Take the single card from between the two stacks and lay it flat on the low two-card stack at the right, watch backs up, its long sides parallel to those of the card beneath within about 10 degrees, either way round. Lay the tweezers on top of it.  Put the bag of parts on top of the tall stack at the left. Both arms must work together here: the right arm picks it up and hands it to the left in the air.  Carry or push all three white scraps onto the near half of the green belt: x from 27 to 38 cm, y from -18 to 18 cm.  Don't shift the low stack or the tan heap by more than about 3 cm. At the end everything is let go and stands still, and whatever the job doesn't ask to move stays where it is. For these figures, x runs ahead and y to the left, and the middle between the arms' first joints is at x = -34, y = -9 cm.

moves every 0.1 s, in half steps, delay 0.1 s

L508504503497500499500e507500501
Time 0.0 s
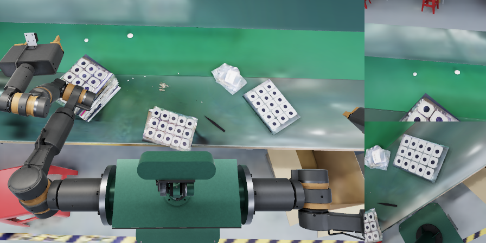C571 R627673308502584554578533447072e675653228 L397672376497540592600497505072e401711349

L526516511488500495500e524504499
L559528521478504493500e551504498
L588540526470504491500e571506494
L614548524463506490500e591506488
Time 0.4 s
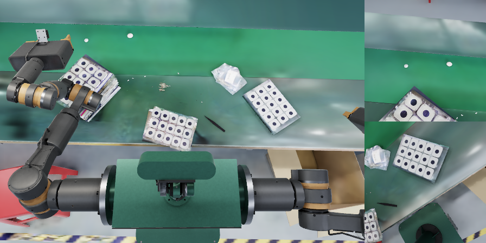C571 R627673308502584554578533447072e675653228 L407676380500550587600493504072e409711349

L632554515460506492500e605502481
L649556504457506495500e614500472
L652554488457506500500e615494465
L651548473458506502500e613490457
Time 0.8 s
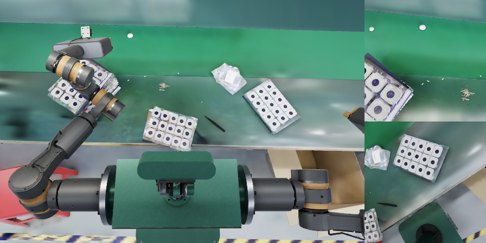C571 R627673308502584554578533447072e675653228 L437687382507573568599489502072e431711344

L645542458460504505500e607484451
L633534448466504509500e597482447
L613526445472504510500e581482448
L590520448478502509500e566484454
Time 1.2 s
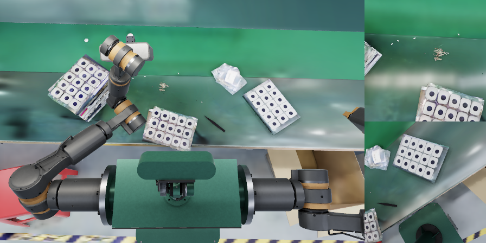C571 R627673308502584554578533447072e675653228 L467695373505589545600494501072e453707334

L560514460484502508500e545488465
L533508476491500505500e524494481
L510504493e508498494
hold
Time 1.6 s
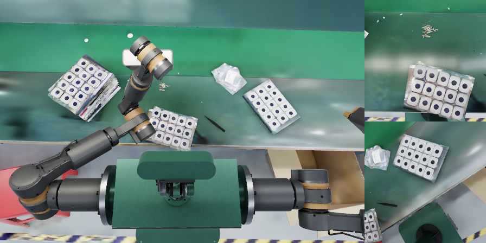C571 R627673308502584554578533447072e675653228 L480697366501593536600499499072e462705327

L496504500
L496502500
L496502500
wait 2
L507516510499502503500e493510504
L526558532498508505500e479538511
L548618549492514506500e462570518
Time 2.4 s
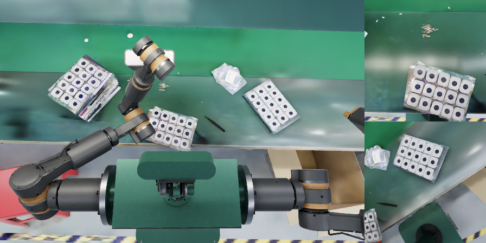C571 R627673308502584554578533447072e675653228 L481701367501593536600500498072e460708328

L564682545483518507500e446598517
L566732515474520507500e438614507
L561762475464518505500e435618496
L542758438459512503500e440608484
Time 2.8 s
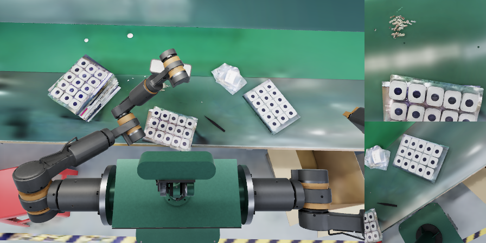C571 R627673308502584554578533447072e675653228 L497742373502598522599501483072e450727330

L519712425463508503500e450588479
L507630444477504503500e469552484
L498552474492500502500e487522493
L498508496
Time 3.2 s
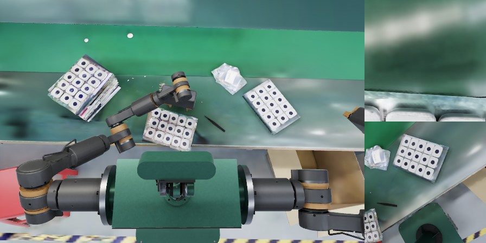C571 R627673308502584554578533447072e675653228 L501779361501600500598499478072e441742327

hold
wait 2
L500502500
L500504500
L500506500
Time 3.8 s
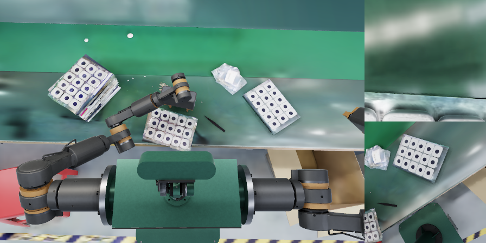C571 R627673308502584554578533447072e675653228 L501779360501600500598499478072e441743327

L500506500e514510484
L499506498e517512480
L503506494
L502504499
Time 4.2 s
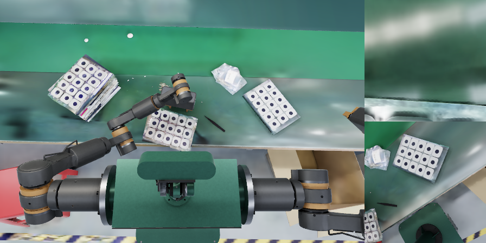C571 R627673308502584554578533447072e675653228 L501781360501600500598499478072e442745325

L500504500
L500506500
L500506500e514508484
L500504500e518508482
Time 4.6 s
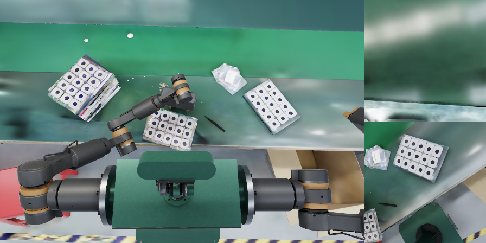C571 R627673308502584554578533447072e675653228 L501782361501600500598499478072e442745324

L503504496
L500500500
L500500500
hold
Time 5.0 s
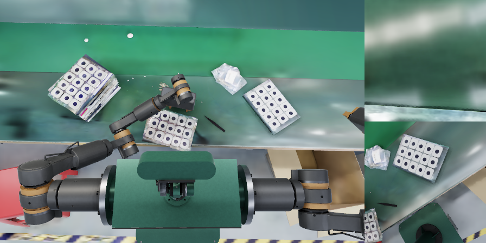C571 R627673308502584554578533447072e675653228 L501782361501600500598499478072e444747322

hold
L500498500
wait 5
L496500488
L494500476
L492500472
L493500474
L494502476e511518474
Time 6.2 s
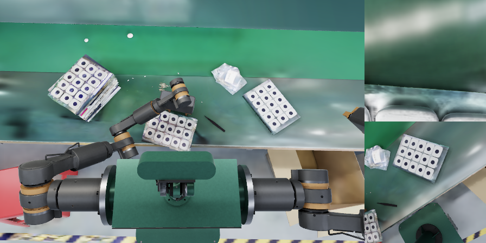C571 R627673308502584554578533447072e675653228 L500782356501600500598499478072e444750320

L489502479e510520472
L489502474
L487500475
L486500478
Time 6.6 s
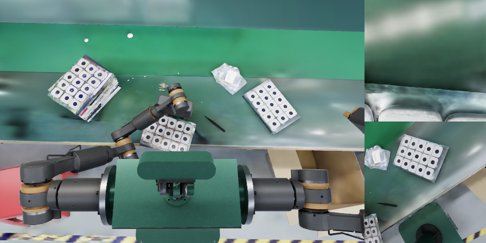C571 R627673308502584554578533447072e675653228 L498782351501600500598499478072e444754315

L484502479
L491502487e509514477
L500466504e528486492
L506430512
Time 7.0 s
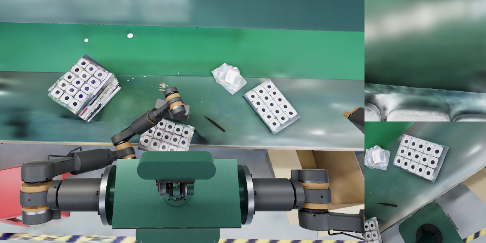C571 R627673308502584554578533447072e675653228 L495781348501600500598499478072e445756312

L504408512
L502398504
L503394501
L503392501
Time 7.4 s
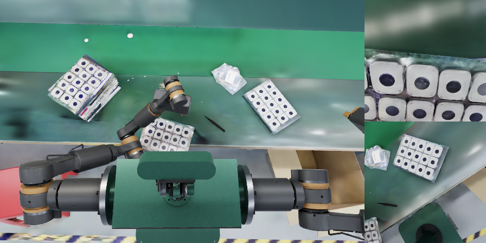C571 R627673308502584554578533447072e675653228 L495762349500600499598500478072e453745316

L504392503
L502394504
L499392503
L503390501
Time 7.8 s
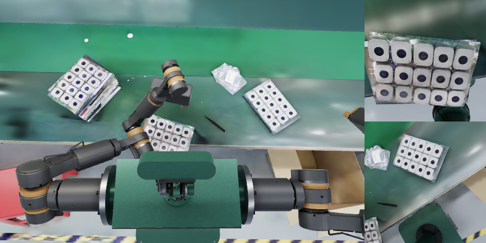C571 R627673308502584554578533447072e675653228 L495739349501600500598499478072e460730320

L503438501e502448521
L503484501e490486516
L496498502
hold
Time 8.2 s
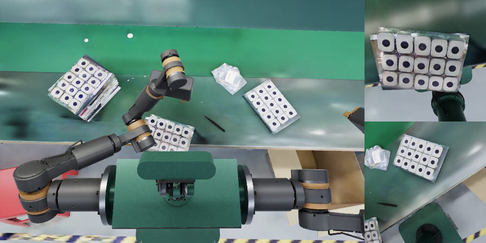C571 R627673308502584554578533447072e675653228 L495728349501600500597499478072e462721323

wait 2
R503500505499502494500e495488503
R508502523497506481500e480454513
R512504544494510463500e458416531
R509506561493510443500e433382558
